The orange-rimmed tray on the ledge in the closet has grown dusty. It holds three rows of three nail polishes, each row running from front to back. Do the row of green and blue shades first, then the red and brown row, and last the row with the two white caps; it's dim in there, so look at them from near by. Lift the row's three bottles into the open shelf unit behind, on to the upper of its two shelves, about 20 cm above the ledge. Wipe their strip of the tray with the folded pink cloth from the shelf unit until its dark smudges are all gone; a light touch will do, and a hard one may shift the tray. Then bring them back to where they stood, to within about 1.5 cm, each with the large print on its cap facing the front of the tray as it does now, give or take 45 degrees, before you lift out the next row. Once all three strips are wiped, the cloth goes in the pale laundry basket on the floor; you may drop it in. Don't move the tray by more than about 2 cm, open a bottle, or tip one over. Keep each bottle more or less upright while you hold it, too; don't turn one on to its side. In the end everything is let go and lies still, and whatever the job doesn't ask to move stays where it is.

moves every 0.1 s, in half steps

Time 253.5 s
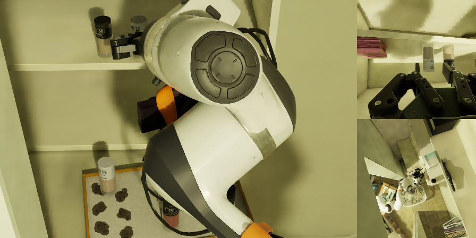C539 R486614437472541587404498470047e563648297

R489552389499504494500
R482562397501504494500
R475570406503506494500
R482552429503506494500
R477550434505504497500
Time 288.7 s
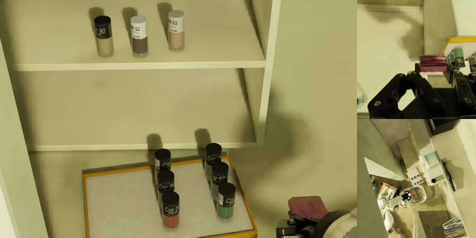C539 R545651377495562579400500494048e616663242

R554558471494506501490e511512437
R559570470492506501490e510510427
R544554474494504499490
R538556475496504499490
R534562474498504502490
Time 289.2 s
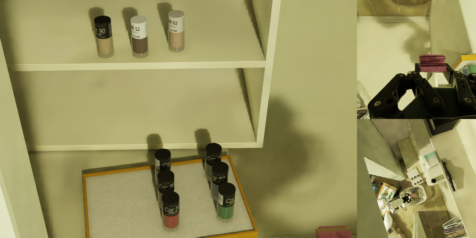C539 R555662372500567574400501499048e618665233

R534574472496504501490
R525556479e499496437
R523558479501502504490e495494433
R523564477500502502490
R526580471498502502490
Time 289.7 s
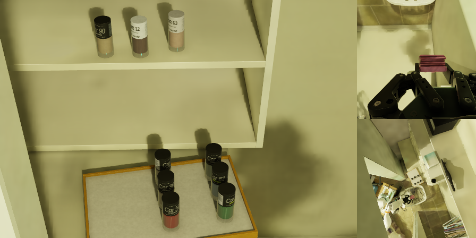C539 R561675368501570571400500502048e618667224

R517560478
R517560478500502500490e490486442
R517564478502502500490e488486442
R522578475500504500490
R519560482
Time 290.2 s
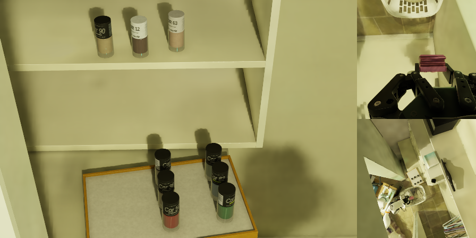C539 R564688363501574568400499503048e618669216

R519562480500504498490
R519564480e484480453
R519572478500504498490e483478451
R517558482
R516552484
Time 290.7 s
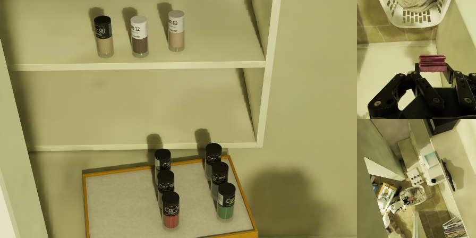C539 R568700359503576565400499505048e617670210

R512544487502504498490
R510542489e484470472
R508536489e483468473
R507530491
R507522493504504499490
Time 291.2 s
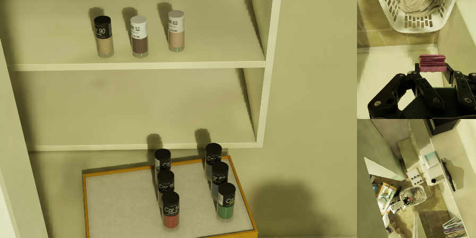C539 R570708356503577564400499506048e616670207

R505518495
R503516496
R503518496504502499490
R503518496
R501516496
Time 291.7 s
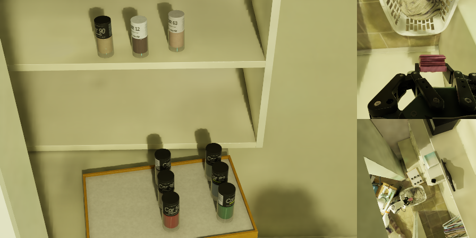C539 R572711355504578562400500507048e615669206

R500510498
R498506498506502501490
R498502500506502501527
R496500499506502501527
R496500501506502501527
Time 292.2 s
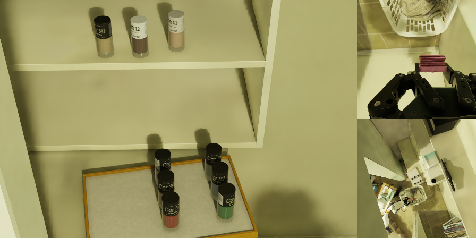C539 R572712355504578562400500507053e615669205

R496500501506502501526
R498500500506502499518
R498502500504502499509
hold
hold
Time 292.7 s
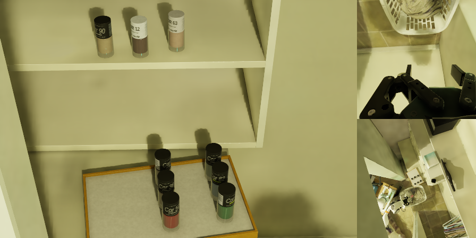C539 R572712355505576564400500507075e614667204

hold
hold
hold
hold
hold
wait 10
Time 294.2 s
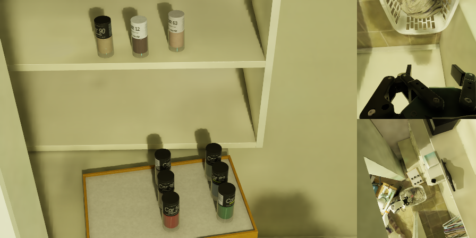C539 R571712355505576565400500508075e614666204

hold
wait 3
R497486504
R492472511502498500500
R482438526506498501495
R475412535508496501495
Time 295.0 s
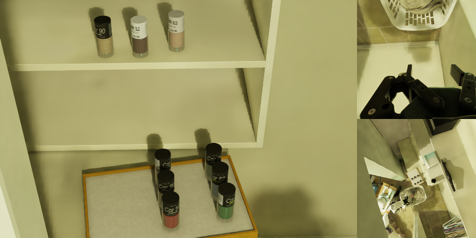C539 R570707358504574567400500506072e614666206

R465386546510496501492
R463372551510494499500
R462368555510496499493
R464366556510496499500
R464368558510496497493
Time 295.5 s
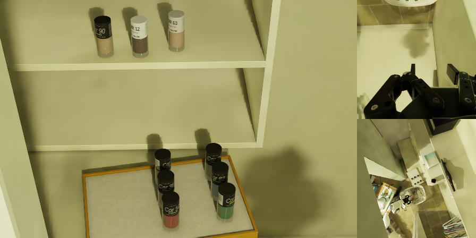C539 R562682368500565576400498501061e616663216

R466368558508496497495
R461372561509496495493
R459372565509496495500
R452378570507496495495
R447380575507496495500
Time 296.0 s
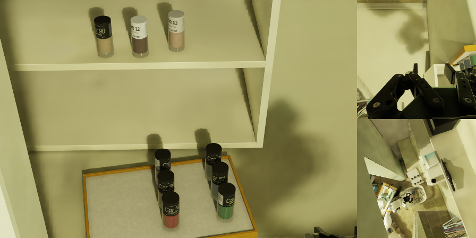C539 R553657380495557582400497496052e615657230

R438386582507494495500
R433390588509494495500e456432599
R427396593509494495500e448434602
R422400596511494495500
R431418591509496495500
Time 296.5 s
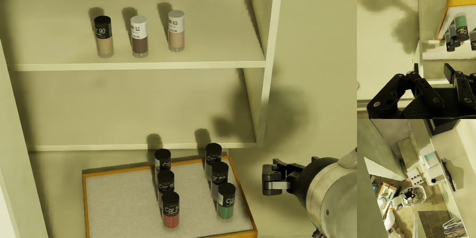C539 R538638395489551586401496490051e609650249

R440432587509496493500
R448442582509498493500
R469456560507500493500
R469460560507498495500
R467458562509498495500
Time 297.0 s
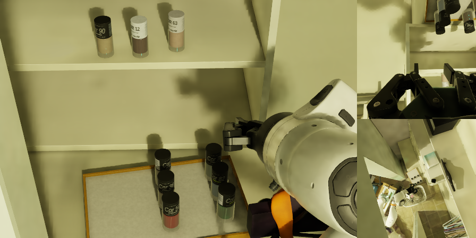C539 R526629406486547587401496486051e601645262

R458456569509496495500
R466464558507498493500
R464462560507498493500
R461458561509498493500
R456454569509496493500
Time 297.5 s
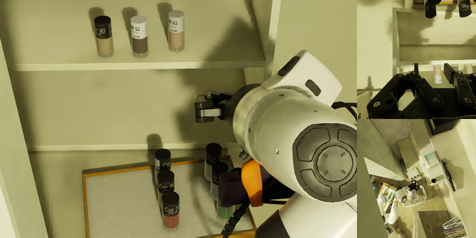C539 R516624416482543588402496482051e593643272

R468462558507498493500
R465460562507498493500
R463458566509498493500
R460454569509498493500
R470462558509498493500
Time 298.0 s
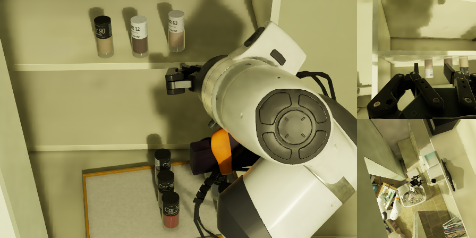C539 R506619426479540589402497479051e583643282

R480466560507500493500
R490472557507502493500
R496476556505502493500
R499480550505502495500
R500480544505502495500
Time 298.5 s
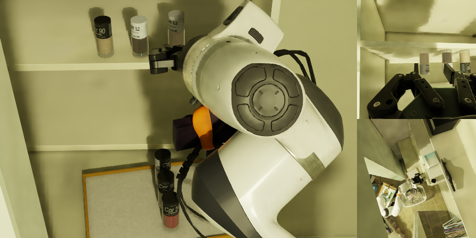C539 R501616434478538590403497478051e575644289

R505482535503502494500
R508486529503502492500
R508490527503502492500
R510494528503502494500
R508494527501502494500
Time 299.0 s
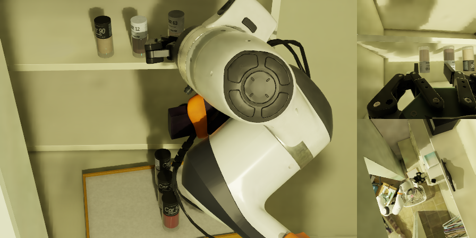C539 R500615439479538590403497478051e570644292

R508494527501502494500
R509496521501500494500
R510498516
R513498510
R513500508
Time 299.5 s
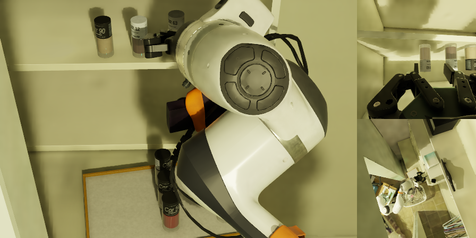C539 R500614441479537590402498478051e567644293

R511502508
R507502505
hold
hold
hold
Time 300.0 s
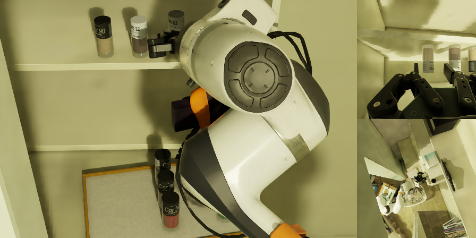C539 R501614442479538590403500478051e567645294

hold
hold
hold
hold
hold
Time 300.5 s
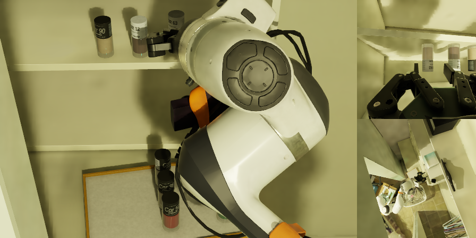C539 R501614442480538590402500478051e567644293

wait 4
R499502510
R497502520
R491504537
R485504550
R480506560
R477508565
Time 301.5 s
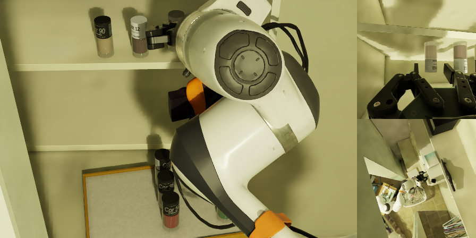C539 R500613448481538591402501479051e560645296

R479512562
R482516556
R488520541
R492522529
R495524520
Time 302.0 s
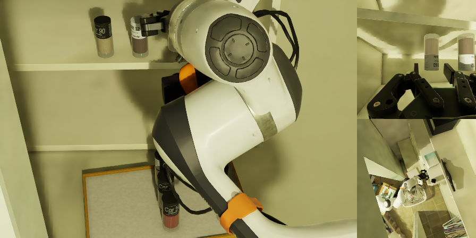C539 R498612454481537591402501479051e549648300

R496526516
R494528513
R490530513
R488528511498498502460
R491520507498498502460
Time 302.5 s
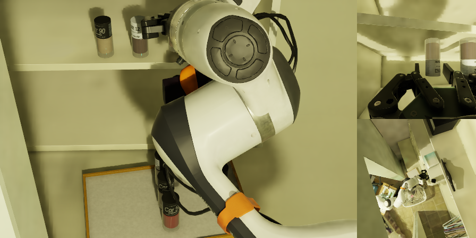C539 R498615455480538590402500479043e548649301

R495508503500498500460
R502498500502500500461
R502492498502500500470
R503492496502500500473
R503492496502500500473
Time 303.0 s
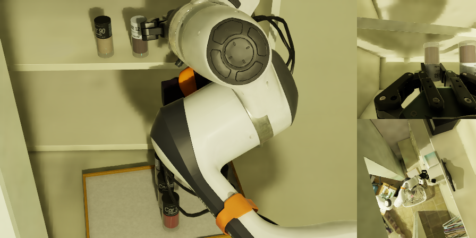C539 R497616456479538590403500478027e547650302

R502496498500502500473
R504498499
hold
hold
hold
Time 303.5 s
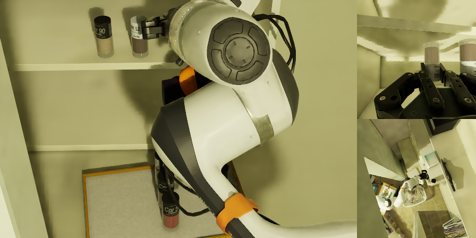C539 R498615456480537590402500478027e548649301

R503488492
R502474486
R507456463
R514444443
R521458418
R524478400497504495490
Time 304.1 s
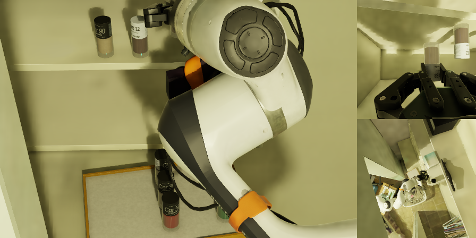C539 R499606449478534591403499477027e553646298

R523500392495504495490
R509528390492504497490
R493546390490502497490
R481554392490502497490
R461562406490502497490
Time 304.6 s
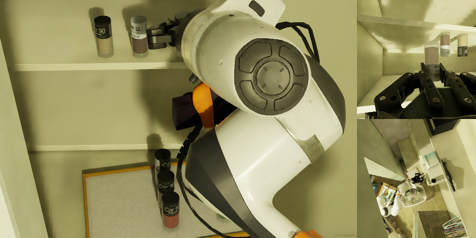C539 R499606432477534591403500475027e572641289

R448566420492502497490
R439568433494504499490
R456550454496504499490
R455546459
R453544463
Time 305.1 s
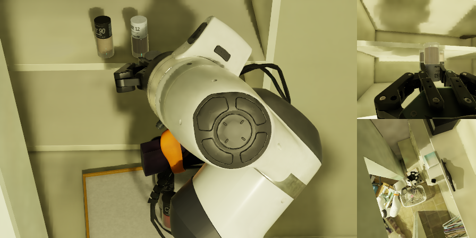C539 R488615422475537589404500473027e577640285

R443546460500504500490
R458536470
R459540472
R457546474500504498490
R450554471
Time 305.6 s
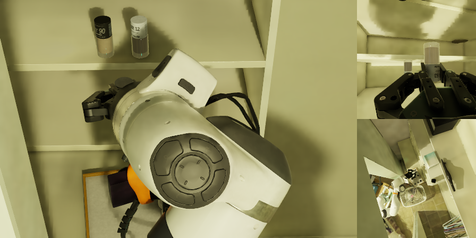C539 R477623416473538589404500471027e577640284

R451570477
R456578484
R465578491
R478584501
R487584508
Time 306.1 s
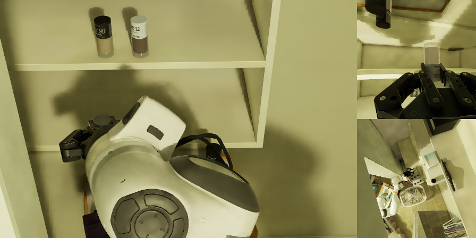C539 R470638413474538589404501472027e576640285

R492578511
R494570511
R495558509
R493548507
R493540505
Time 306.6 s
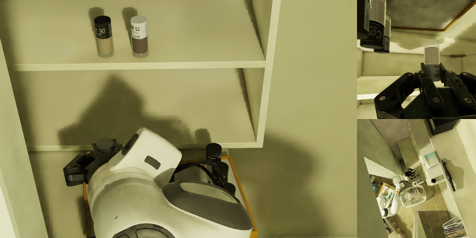C539 R469650415476538589404502473027e576641286

R493534505e501508506
R494526503e501508506
R494522503
R494522503
R495524503
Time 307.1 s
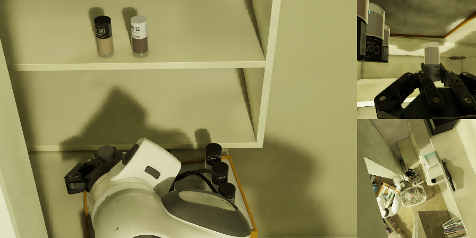C539 R469654415475538589404502473027e577643287

R494524503
R494522503
R494516503
R494510503
R496506501
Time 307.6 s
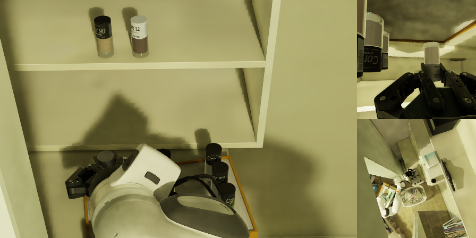C539 R469657416475538589404502473027e577644288

R496504501
R496504501
R496504501
R496504501
hold
hold
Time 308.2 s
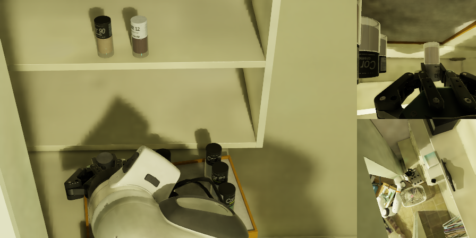C539 R468658416475538589404500473027e577644288

hold
R502496500
R502496502
R502496502
R502496502
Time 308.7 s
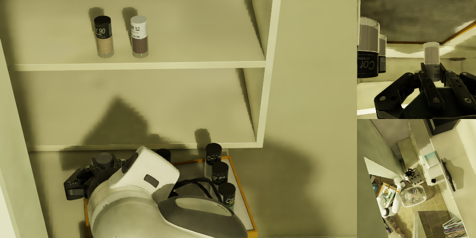C539 R468658416475537589404500473027e577644288

R502496502
hold
hold
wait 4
R500510498
R500520498
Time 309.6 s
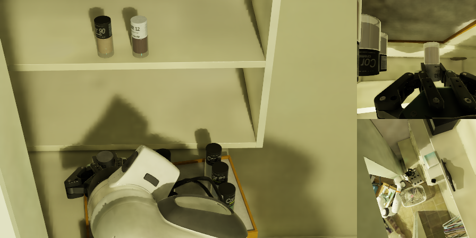C539 R469658416476537590404500474027e576643288

R500526498
R498530498
R497524495
R495516493
R495508491
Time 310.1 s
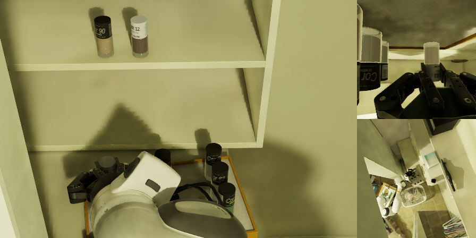C539 R469661417476538590403500474027e576644288

R495506491
R495506493500496500520
R497504494500496500520
R499504496500498502520
R503504496500498502513
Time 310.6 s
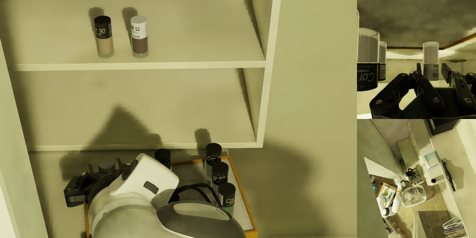C539 R468661416475537590404501473045e576644288

R503504496
R503504496
hold
hold
hold
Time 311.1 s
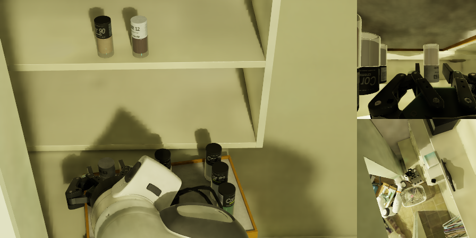C539 R468662416474537589404499473047e577645288

hold
hold
hold
R502486498
R503472496
R505442491
